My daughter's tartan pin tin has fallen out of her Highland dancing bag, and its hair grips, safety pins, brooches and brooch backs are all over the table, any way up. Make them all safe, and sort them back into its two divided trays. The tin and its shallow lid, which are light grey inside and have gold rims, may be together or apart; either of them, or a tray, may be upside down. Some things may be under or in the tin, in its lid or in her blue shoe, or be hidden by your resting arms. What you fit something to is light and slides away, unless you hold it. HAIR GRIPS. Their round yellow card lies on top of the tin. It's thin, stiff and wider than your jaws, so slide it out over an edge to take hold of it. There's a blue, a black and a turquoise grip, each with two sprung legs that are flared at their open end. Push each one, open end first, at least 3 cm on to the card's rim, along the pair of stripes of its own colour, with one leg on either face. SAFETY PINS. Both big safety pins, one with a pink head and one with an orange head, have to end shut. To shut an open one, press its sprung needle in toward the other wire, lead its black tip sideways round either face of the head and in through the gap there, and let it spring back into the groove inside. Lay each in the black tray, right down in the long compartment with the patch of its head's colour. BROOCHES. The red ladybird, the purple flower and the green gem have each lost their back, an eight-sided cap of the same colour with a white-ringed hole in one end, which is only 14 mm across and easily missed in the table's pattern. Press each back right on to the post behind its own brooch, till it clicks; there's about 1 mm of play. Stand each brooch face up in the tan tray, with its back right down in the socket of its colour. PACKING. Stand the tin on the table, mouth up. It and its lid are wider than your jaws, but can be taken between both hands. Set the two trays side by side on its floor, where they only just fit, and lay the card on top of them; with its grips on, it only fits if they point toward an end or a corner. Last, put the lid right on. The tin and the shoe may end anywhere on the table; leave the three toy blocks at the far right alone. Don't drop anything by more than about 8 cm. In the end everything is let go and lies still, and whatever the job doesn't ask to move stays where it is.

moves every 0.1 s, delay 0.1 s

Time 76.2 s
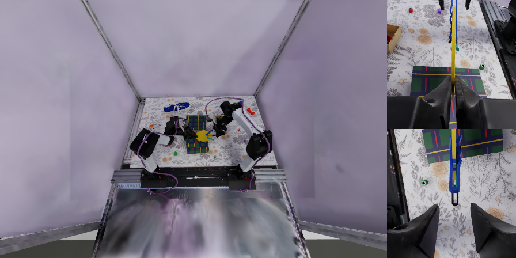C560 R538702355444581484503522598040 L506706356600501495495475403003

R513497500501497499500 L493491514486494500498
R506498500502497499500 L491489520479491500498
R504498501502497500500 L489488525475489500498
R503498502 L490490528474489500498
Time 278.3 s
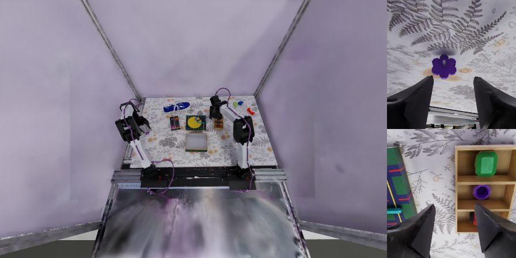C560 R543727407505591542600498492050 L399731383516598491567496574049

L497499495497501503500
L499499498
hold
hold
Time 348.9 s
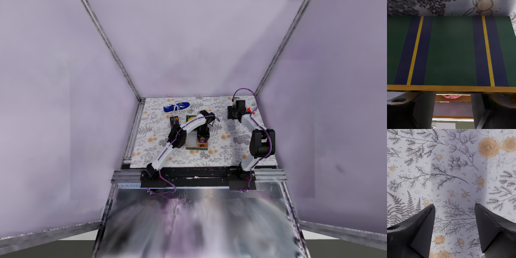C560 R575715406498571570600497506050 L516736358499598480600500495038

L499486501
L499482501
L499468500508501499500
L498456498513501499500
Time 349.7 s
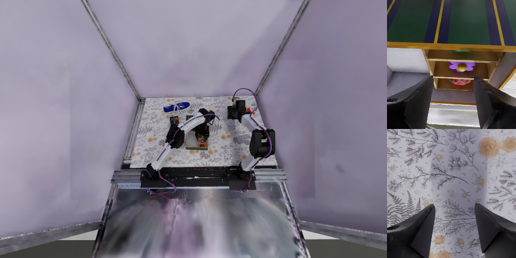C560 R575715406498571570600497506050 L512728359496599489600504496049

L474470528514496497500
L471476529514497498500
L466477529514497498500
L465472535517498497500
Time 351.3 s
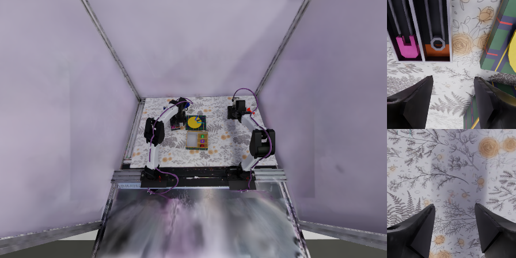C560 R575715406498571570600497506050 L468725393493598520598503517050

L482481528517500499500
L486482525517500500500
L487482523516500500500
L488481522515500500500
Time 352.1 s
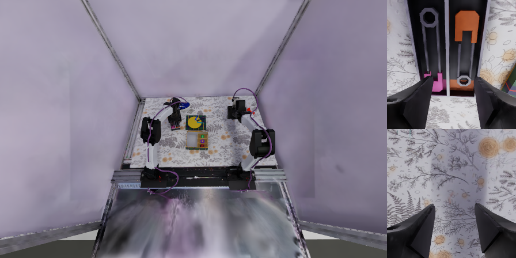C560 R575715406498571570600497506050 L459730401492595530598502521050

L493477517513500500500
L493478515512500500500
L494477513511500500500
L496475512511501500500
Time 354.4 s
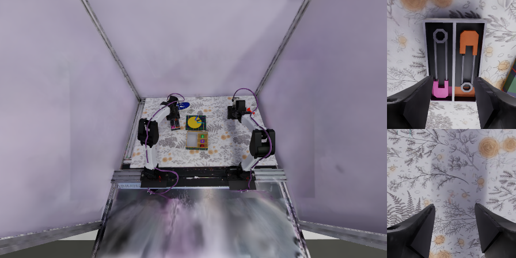C560 R575715406498571570600497506050 L456724406492590542598499521039

L500521500498501500472
L500523500
L500521500
L501517501
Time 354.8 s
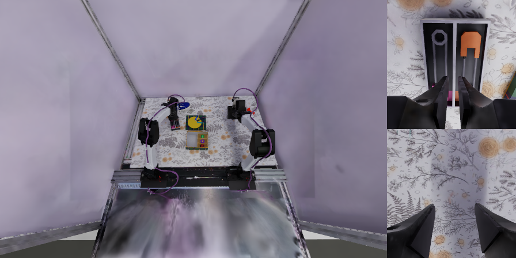C560 R575715406498571570600497506050 L456728405492591541598500520011

L501514501
L501513501
L501515501
L500515500
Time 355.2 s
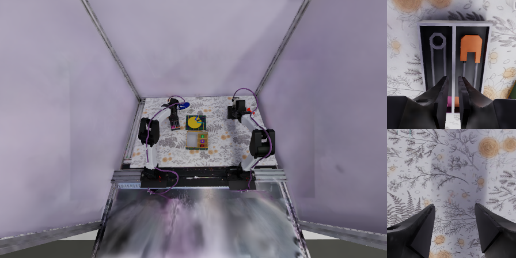C560 R575715406498571570600497506050 L456730406492591542598499520011

L500513499
L500510499
L500507499
L500506499
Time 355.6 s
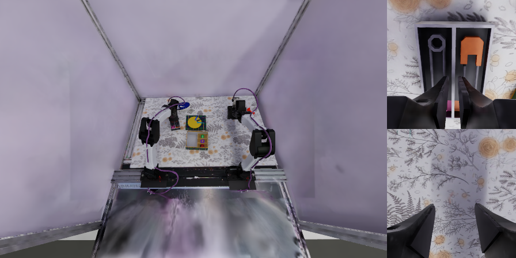C560 R575715406498571570600497506050 L456732406492590542598499520011

L500507499
L500506498
L501505498
L501503498
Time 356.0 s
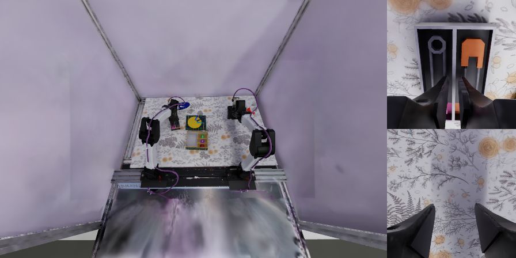C560 R575715406498571570600497506050 L456734406492591541598500520011

hold
hold
hold
hold
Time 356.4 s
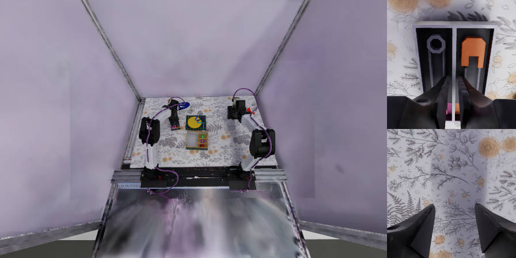C560 R575715406498571570600497506050 L456734406492591541598500520011

L502498500
L504497500500501499500
L503497500
L503497500
L502497500
L502497500
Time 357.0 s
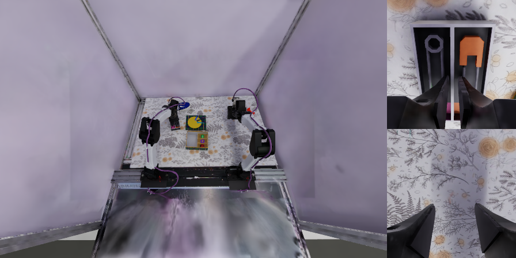C560 R575715406498571570600497506050 L457734406493591540598499520011

L502496500
L502497500
L501497500
L501497501
L500497501
L500497501
L500497501
L500497501
L501497501
L500497501500500500489
L500498501500500500489
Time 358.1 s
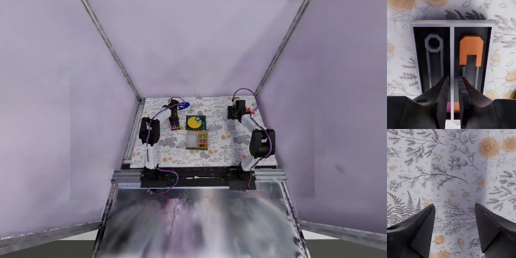C560 R575715406498571570600497506050 L457734406493591540598499519005

L500499501500500500495
hold
hold
hold
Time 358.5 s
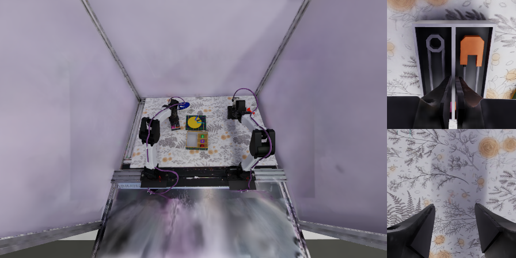C560 R575715406498571570600497506050 L457733406493591540598499519004

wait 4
L500494500
L500488500
L507474492500501500497
L513462483499503500497
L521456471498504500497
L530449462498505500497
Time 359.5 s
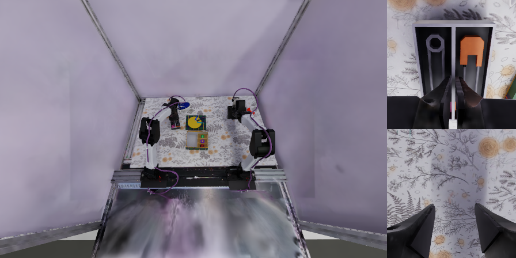C560 R575715406498571570600497506050 L458730405493592539598500518004

L532449459499504499497
L530454460500503499497
L520466465
L518473465498500500497
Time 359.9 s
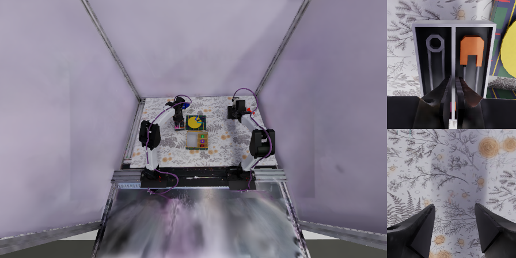C560 R575715406498571570600497506050 L469718395497593537600499510004

L519476465498500501497
L517477468
L521476466500500500497
L521475465501500500497
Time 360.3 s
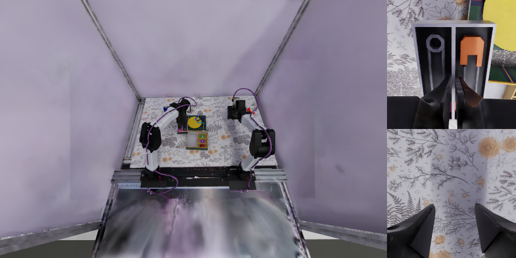C560 R575715406498571570600497506050 L477715385498594533600500505004

L517476469
L519479467501500500496
L520482466501500500496
L517484470
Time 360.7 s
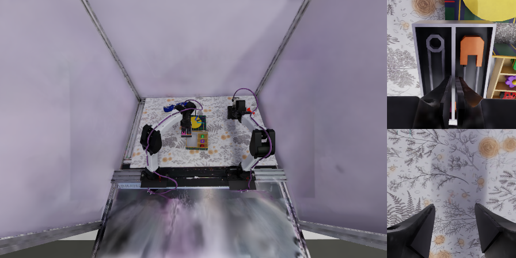C560 R575715406498571570600497506050 L486712375500595531600500501004

L518488468501500500496
L517491470501499500496
L515493472501499500496
L507493479
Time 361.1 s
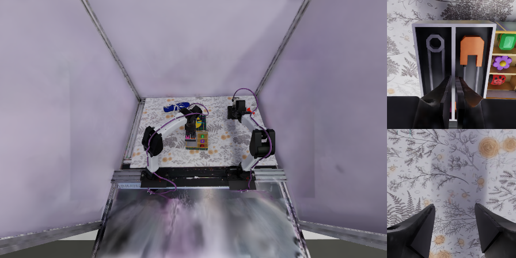C560 R575715406498571570600497506050 L494712367502596529600499497004

L503498483501498501496
L499501486501498502496
L499505486
L499506486
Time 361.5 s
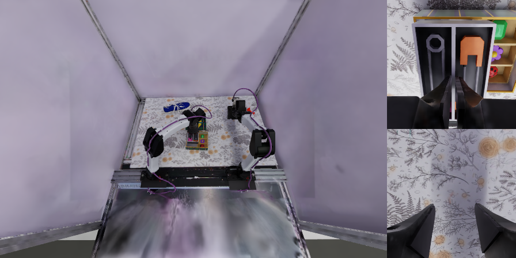C560 R575715406498571570600497506050 L498712362503596528600499496004

L499506488
L499504492502498501496
L499504494503498500496
L500504494
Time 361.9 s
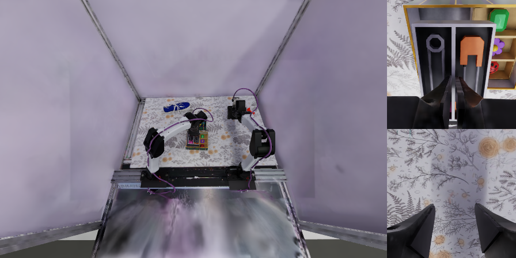C560 R575715406498571570600497506050 L499714359502596527600500495004

L500505493502499500496
L499501495
L498499497503498500496
L496499498502498501496
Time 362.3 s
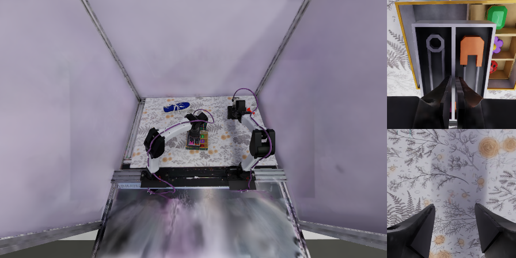C560 R575715406498571570600497506050 L500716358502596527600499494004

L495499497502498501496
L495499497502498501496
L495499497502498501496
L496498498
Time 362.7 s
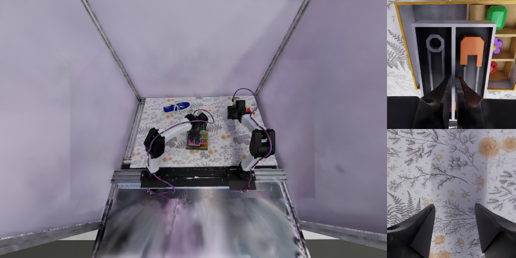C560 R575715406498571570600497506050 L500717358502596527600500495004

L497496500
L498495501
L499496501
hold
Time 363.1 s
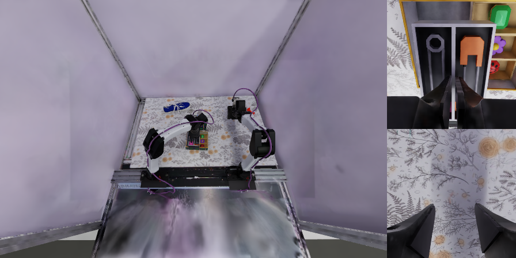C560 R575715406498571570600497506050 L499716358501596529600500496004

hold
hold
hold
L500502500
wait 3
L500502500
hold
L500504503
L500506505
L499506505
L500509506
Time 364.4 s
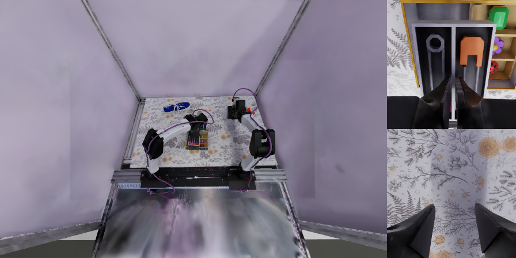C560 R575715406498571570600497506050 L500715358502595530600499496004

L500511506
L499512506
L498514507
L498515507
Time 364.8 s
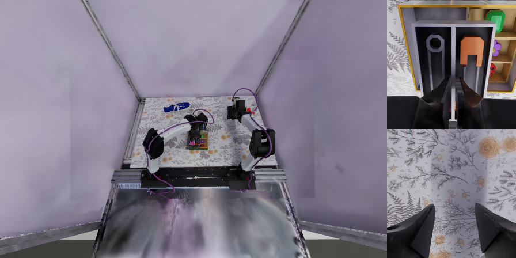C560 R575715406498571570600497506050 L500716359503595531600498496004

L498513506
L498512504
L498509503
L498508502
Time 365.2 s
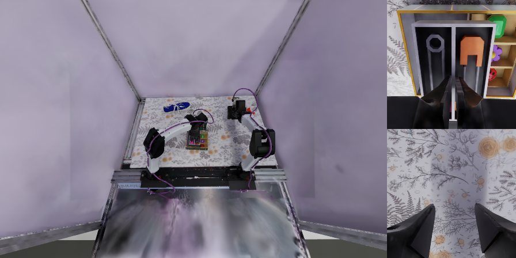C560 R575715406498571570600497506050 L500717360503595531600499496004

L497508502
L497508502
L498508502
L499505500
L500502499
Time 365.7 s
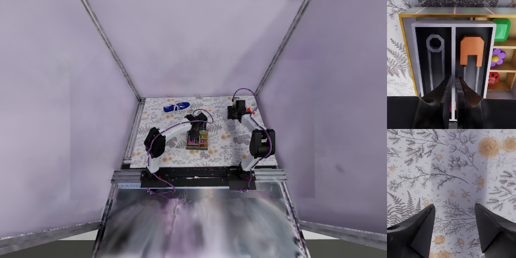C560 R575715406498571570600497506050 L500719361501595530600500496004

L501500498
L501499498
hold
hold
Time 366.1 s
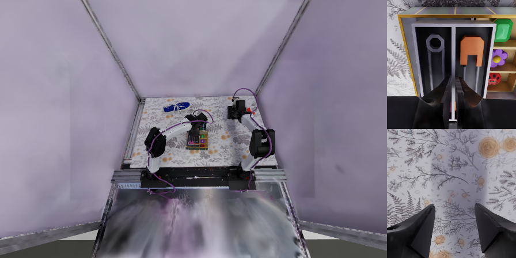C560 R575715406498571570600497506050 L499720361501596529600500495004

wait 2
L501499502
L501499504501499499496
L501499506
L501499508
L502500509501498499496
L502500510
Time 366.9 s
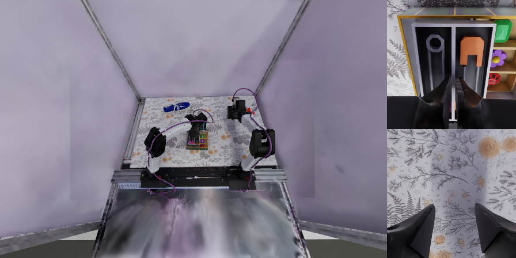C560 R575715406498571570600497506050 L499720361501596529600500496004

L504501510
L505502509501499500496
L505501510
L505501511501498500496
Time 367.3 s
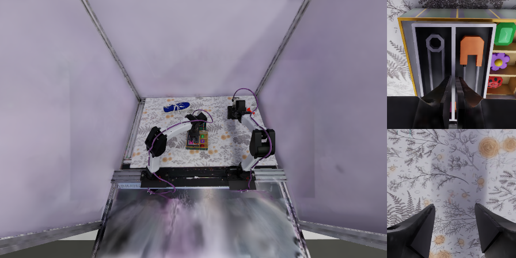C560 R575715406498571570600497506050 L499722362500596527600501496004

L505500511
L505500512
L504500511
L503500511
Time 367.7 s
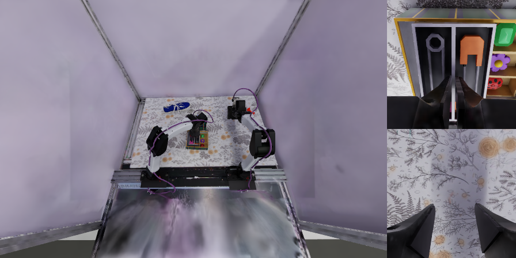C560 R575715406498571570600497506050 L500722362500596527600501496004

L503500511
L503500511
L503500511
L503500511502498500496
L503500510
L502498507
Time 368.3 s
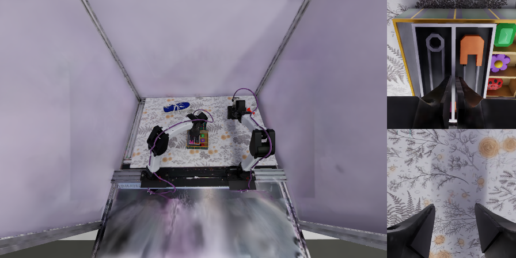C560 R575715406498571570600497506050 L500723364500596526600501497004

L500498503
L499498502
L499498502
L499498502
L499498501
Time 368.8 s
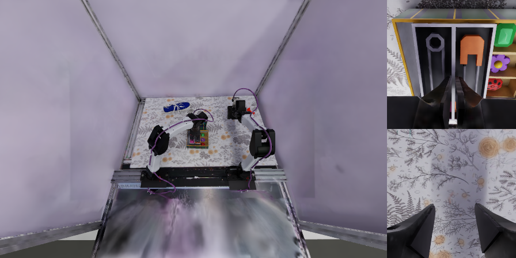C560 R575715406498571570600497506050 L501723365500596527600501497004

L500498501
L500498501
hold
hold
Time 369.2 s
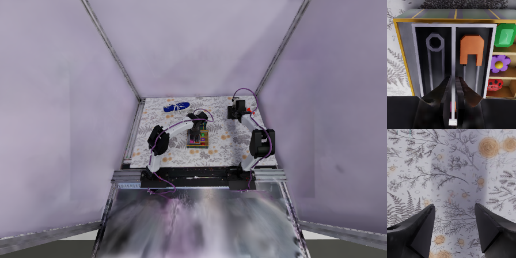C560 R575715406498571570600497506050 L500723365499596528600501498004

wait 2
L501500498504501499496
L502502497507501498496
L501504496510501498496
L499503495512501497496
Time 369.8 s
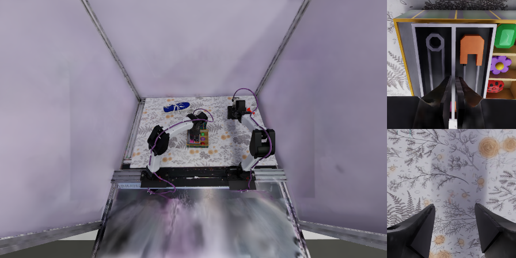C560 R575715406498571570600497506050 L500724366499595531600501498004

L496502496509500498496
L492500498505500498497
L490499499
L489498497
